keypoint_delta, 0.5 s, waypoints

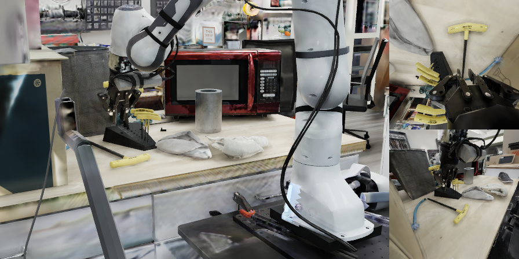R -238 292 1287, -18 95 27, -80 2 -60, 30. Camera 415, 0 25 97, 100 0 0

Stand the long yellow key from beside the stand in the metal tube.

R502545477496503497492500487
